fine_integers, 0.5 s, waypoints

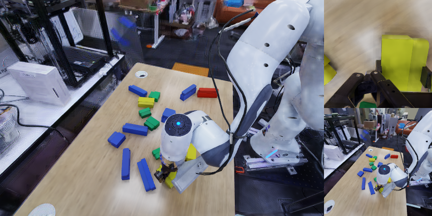R 463 241 20, 0 0 -100, 64 76 0, 55. Camera 478 506 686, 8 -69 -72, -99 -16 5
46271,24121,1963,-10766,-29485,-4,5524

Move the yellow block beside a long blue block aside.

46141,24058,4063,-10764,-29479,5,1557
